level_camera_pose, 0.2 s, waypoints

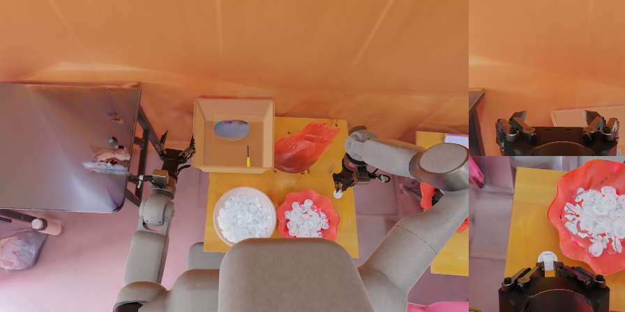R 398 1224 294, 1 97 -25, -100 0 -6, 13. L -184 1048 458, 14 26 96, 99 -1 -14, 88. Camera 1328, 0 94 34, 100 0 0
R599806324501597475400500494013 L454762365514526596599499486088

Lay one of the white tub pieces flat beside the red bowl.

R606811324501596472400500493000
